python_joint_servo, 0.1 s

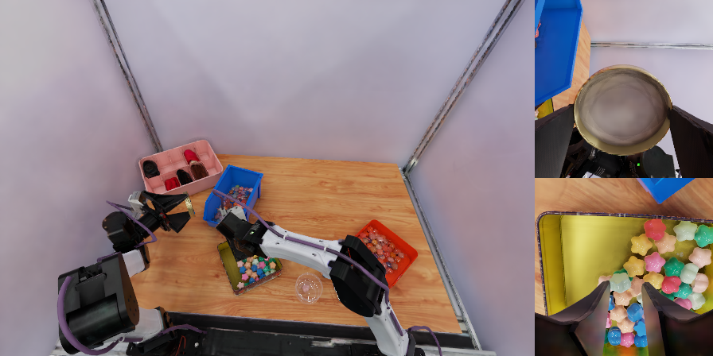R joints 61 125 99 -36 15 25, 266 123 62, 44 27 -85, 54 -84 1, 32. L joints 29 81 24 56 62 -90, 332 301 213, 85 -53 -1, 2 1 100, 85. Camera -92 31 849, 66 3 -75, 7 -100 2
right.servo_j([1.073, 2.189, 1.734, -0.630, 0.265, 0.443])
right.gripper.move(0.032)
left.servo_j([0.515, 1.412, 0.417, 0.976, 1.077, -1.570])
left.gripper.move(0.085)

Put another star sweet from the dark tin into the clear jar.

right.servo_j([1.076, 2.207, 1.689, -0.554, 0.248, 0.425])
left.gripper.move(0.072)
